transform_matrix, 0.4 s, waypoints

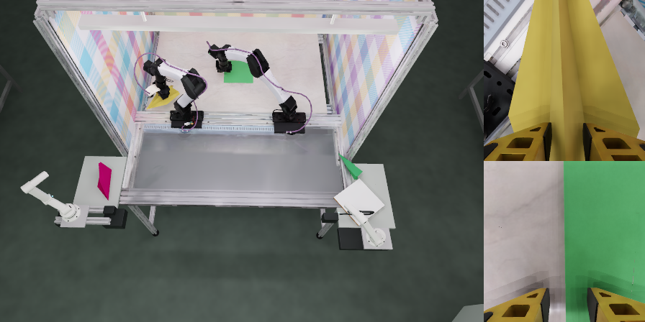R 360 97 12, 31 1 -95, 1 -100 -1, 29. L 66 445 118, -8 15 -98, 73 68 4, 24. Camera -1155 -36 1700, 45 0 -89, 2 -100 0
right matrix: 0.949 0.015 0.314 0.360 0.012 -1.000 0.013 0.097 0.314 -0.008 -0.949 0.012; gripper: 0.029
left matrix: -0.680 0.728 -0.085 0.066 0.713 0.684 0.153 0.445 0.169 0.043 -0.985 0.118; gripper: 0.024

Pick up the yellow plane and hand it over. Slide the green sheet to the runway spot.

right matrix: 0.943 0.019 0.333 0.363 0.020 -1.000 0.000 0.099 0.333 0.006 -0.943 0.024; gripper: 0.030
left matrix: -0.516 0.855 -0.041 0.118 0.852 0.518 0.080 0.393 0.090 0.007 -0.996 0.119
